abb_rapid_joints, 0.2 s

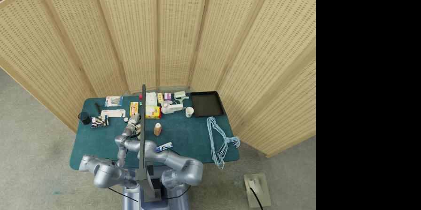R joints 153 -109 -14 -38 110 67 -103, 399 108 217, 0 0 -100, 99 -10 0, 49, tips -13 90 134, -20 134 150, -25 79 87, -35 84 69, -49 88 54. L joints -27 -104 -11 -99 60 79 -4, 393 119 148, 46 -84 -29, 88 48 1, 56, tips -13 78 140, -4 125 160, 12 71 99, 28 78 86, 43 81 74. Camera -168 -49 1384, 54 0 -84, -3 -100 -2
T_ROB_R: MoveAbsJ [152.7,-109.2,-14.1,-38.0,110.3,66.7,-102.5], vmax, fine, tool0;
T_ROB_R: g_MoveTo 49.4;
T_ROB_R: Set_thumb [-13.1,89.8,133.5];
T_ROB_R: Set_index [-20.4,133.5,149.6];
T_ROB_R: Set_middle [-25.2,78.6,86.8];
T_ROB_R: Set_ring [-35.4,83.8,68.8];
T_ROB_R: Set_little [-48.7,88.0,54.3];
T_ROB_L: MoveAbsJ [-27.4,-104.1,-11.2,-99.5,59.6,79.0,-4.0], vmax, fine, tool0;
T_ROB_L: g_MoveTo 56.1;
T_ROB_L: Set_thumb [-12.6,78.1,140.0];
T_ROB_L: Set_index [-3.8,124.8,160.3];
T_ROB_L: Set_middle [12.5,70.6,98.6];
T_ROB_L: Set_ring [28.3,78.0,85.9];
T_ROB_L: Set_little [42.7,81.1,73.7];

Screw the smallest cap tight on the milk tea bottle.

T_ROB_R: g_MoveTo 56.2;
T_ROB_R: Set_thumb [-13.0,90.4,132.8];
T_ROB_R: Set_index [-20.6,132.7,149.4];
T_ROB_R: Set_ring [-35.3,83.8,68.7];
T_ROB_L: MoveAbsJ [-27.3,-104.4,-11.3,-99.8,59.4,79.5,-3.4], vmax, fine, tool0;
T_ROB_L: g_MoveTo 90.5;
T_ROB_L: Set_thumb [-13.2,67.1,149.6];
T_ROB_L: Set_index [-6.9,136.7,159.8];
